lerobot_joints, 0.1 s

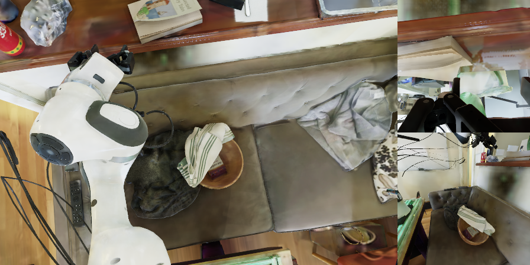R joints 38 19 -27 -100 -43 162 62, 784 173 442, 79 -14 -60, 17 98 -1, 70. Camera 450 3 1028, 15 -3 -99, -16 -99 0
{"j1.pos": 37.9, "j2.pos": 19.0, "j3.pos": -27.4, "j4.pos": -99.9, "j5.pos": -42.5, "j6.pos": 161.8, "j7.pos": 62.1, "grip.pos": 80}

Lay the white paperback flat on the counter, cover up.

{"j1.pos": 38.9, "j2.pos": 15.7, "j3.pos": -27.5, "j4.pos": -103.7, "j5.pos": -43.4, "j6.pos": 161.5, "j7.pos": 62.4, "grip.pos": 81}
